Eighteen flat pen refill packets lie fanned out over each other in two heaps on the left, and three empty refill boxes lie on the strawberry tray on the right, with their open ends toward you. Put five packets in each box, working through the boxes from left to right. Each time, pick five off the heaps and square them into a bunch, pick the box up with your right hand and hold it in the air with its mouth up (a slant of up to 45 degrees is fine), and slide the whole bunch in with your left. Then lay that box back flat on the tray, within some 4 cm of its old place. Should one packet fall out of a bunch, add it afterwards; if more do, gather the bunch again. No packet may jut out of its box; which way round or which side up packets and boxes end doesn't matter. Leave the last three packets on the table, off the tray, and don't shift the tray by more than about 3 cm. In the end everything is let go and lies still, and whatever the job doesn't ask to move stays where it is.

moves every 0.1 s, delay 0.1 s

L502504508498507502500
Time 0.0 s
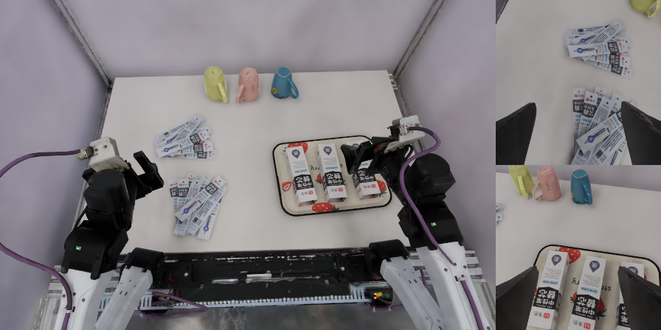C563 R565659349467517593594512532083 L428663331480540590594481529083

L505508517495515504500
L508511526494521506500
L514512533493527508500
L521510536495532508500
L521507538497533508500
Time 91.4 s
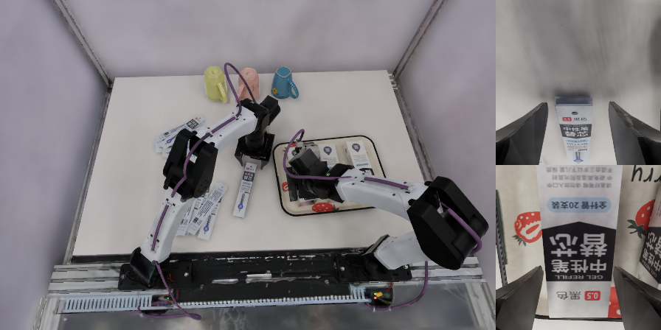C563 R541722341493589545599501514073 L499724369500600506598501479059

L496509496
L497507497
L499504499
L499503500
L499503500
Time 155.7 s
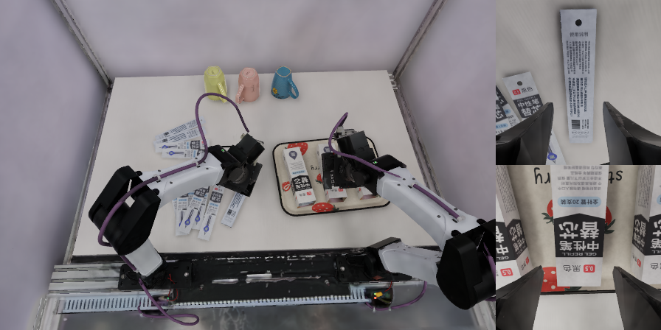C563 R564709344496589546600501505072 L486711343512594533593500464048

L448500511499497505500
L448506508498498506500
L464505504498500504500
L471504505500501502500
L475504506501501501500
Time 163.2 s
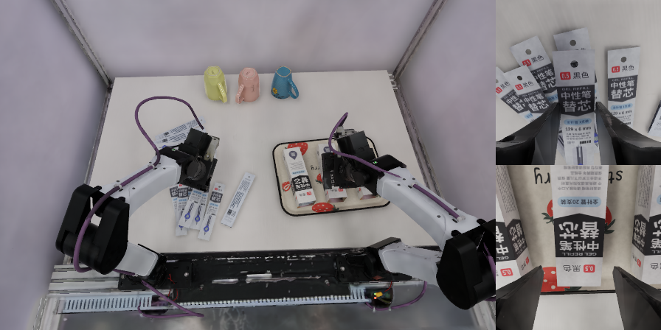C563 R564709344496589546600501505072 L461712346507594534595504470034

L541485496497503500500
L543490498497502500500
L544493501499501500500
L544495503500500499500
L543498504500500499500
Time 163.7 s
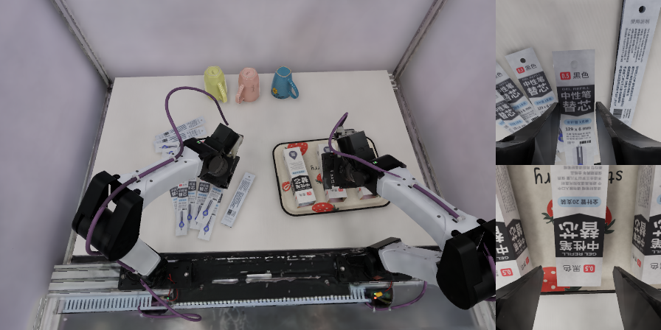C563 R564709344496589546600501505072 L478711346510595531593502463034

L540500504500500499500
L529498504
L522501504501500499500
L518502505
L518504506503501498500
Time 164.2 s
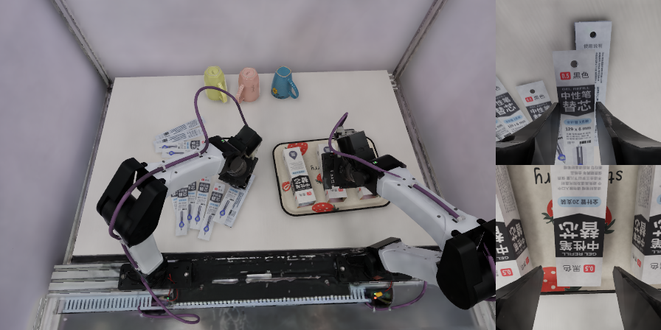C563 R564709344496589546600501505072 L488715347510596528592501462034

L518502506503501497500
L516500507504500497500
L513499507504500497500
L511501507503499497500
L509502506503500498500
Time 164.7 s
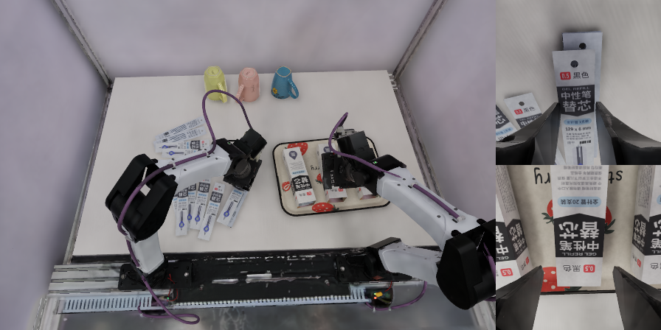C563 R564709344496589546600501505072 L491719348511595528592501461034

L508503504503500498500
L507504503503500498500
L506503502
L505502500
L504500500
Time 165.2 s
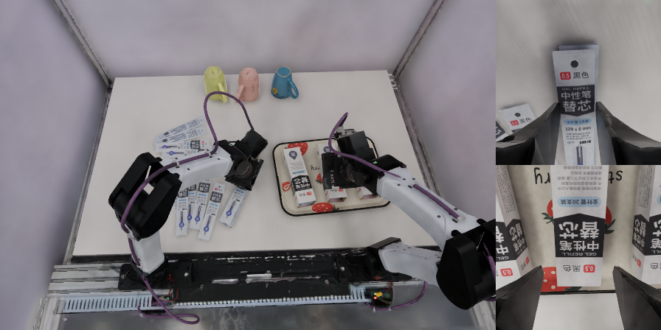C563 R564709344496589546600501505072 L492721349512595529592500461034

L503499500
L503499499
L502499499
L502499499
hold
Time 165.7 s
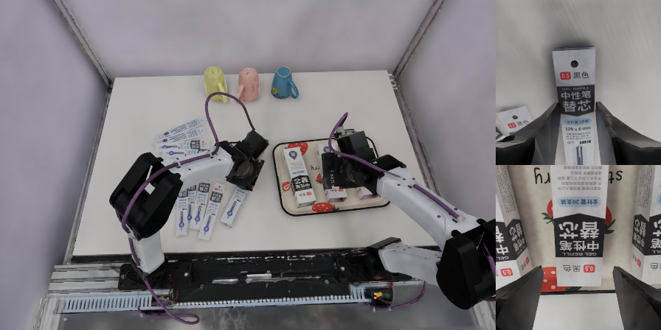C563 R564709344496589546600501505072 L493721349513595530592500460034

hold
hold
hold
hold
L500498500500500500515
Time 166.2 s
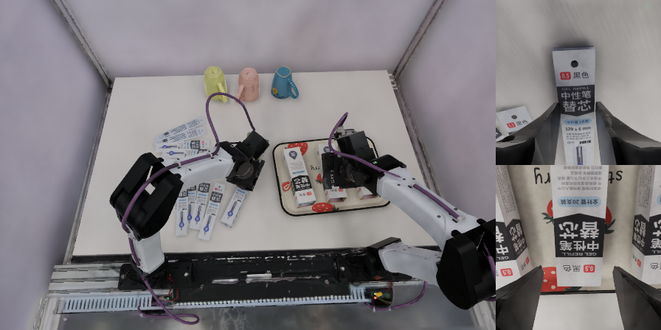C563 R564709344496589546600501505072 L493721349512594530592501461034

L500498500500500500515
L500498500500500500513
L500497500
L500479500
L500461500
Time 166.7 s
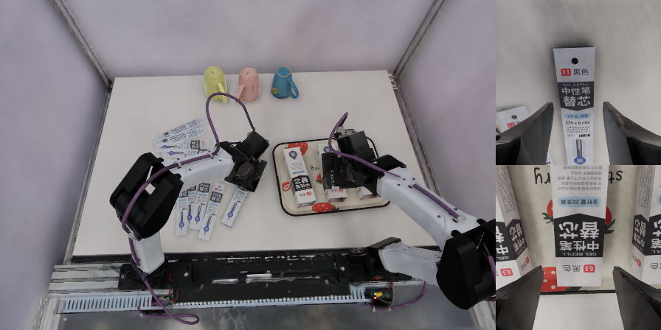C563 R564709344496589546600501505072 L493721349512595530592501461048

L489457498500496500500
L479458498501492499500
L465472493501489500500
L455486490499487502500
L447499489497486504500
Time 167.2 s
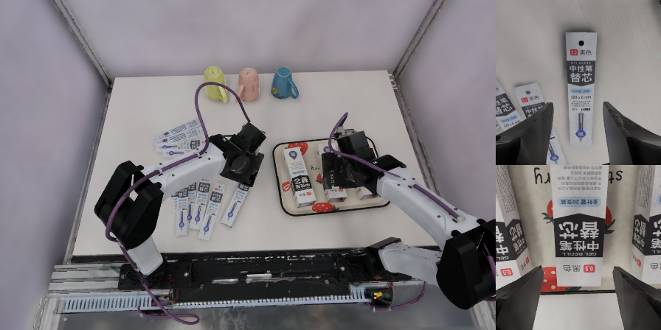C563 R564709344496589546600501505072 L488709347512593534594500467048

L446502489497486504500
L448502490499486502500
L448501490499486502500
L449501491500486501500
L451502493500486501500
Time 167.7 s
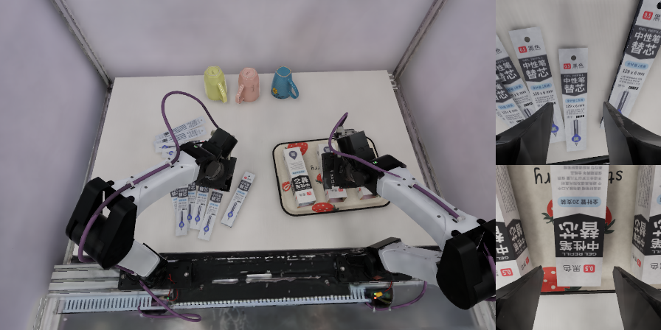C563 R564709344496589546600501505072 L468710342504594533599502484048

L452506492500487501500
L455507492500488501500
L468505496501492501500
L474505498501493501500
L478505500502495501500
